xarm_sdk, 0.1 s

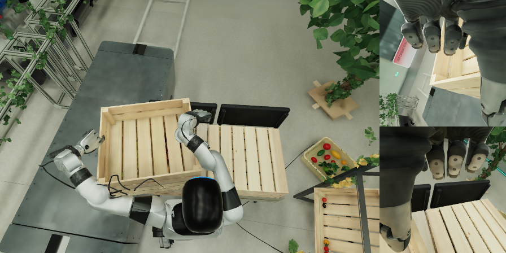R 376 -30 592, -5 2 -100, -88 47 5, 82, tips -2 -44 138, -2 -153 135, 14 -82 88, 27 -83 81, 44 -87 80. L 291 424 605, 43 43 -80, 62 -78 -8, 85, tips -1 45 139, -5 154 134, 12 85 87, 24 86 79, 40 92 76. Camera -87 26 1422, 48 -2 -88, -2 -100 1
right.set_servo_cartesian([375.6, -30.1, 591.5, 177.2, -0.3, -118.1])
right.set_gripper_position(850)
right.move_thumb(-2.0, -44.4, 138.1)
right.move_index(-2.3, -152.7, 135.5)
right.move_middle(14.4, -82.0, 87.6)
right.move_ring(27.2, -83.3, 81.5)
right.move_little(44.3, -87.5, 79.6)
left.set_servo_cartesian([291.3, 424.0, 604.8, -174.0, -36.8, 34.9])
left.set_gripper_position(850)
left.move_thumb(-1.2, 45.3, 138.9)
left.move_index(-4.8, 154.0, 134.5)
left.move_middle(11.9, 84.6, 86.7)
left.move_ring(24.4, 86.2, 79.2)
left.move_little(40.3, 91.6, 76.4)

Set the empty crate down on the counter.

right.set_servo_cartesian([375.6, -27.7, 589.0, 177.2, -0.2, -118.1])
left.set_servo_cartesian([293.8, 420.5, 601.1, -173.9, -36.6, 34.9])
